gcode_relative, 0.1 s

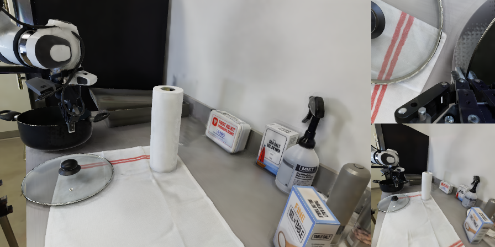R 411 257 97, -3 -1 -100, -26 97 0, 4. Camera 337 -531 448, 54 75 -39, 83 -55 9

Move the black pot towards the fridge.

G91 G1 X0.1 Y0.2 Z-2.7 A0.0 B0.0 C0.0 S0.0
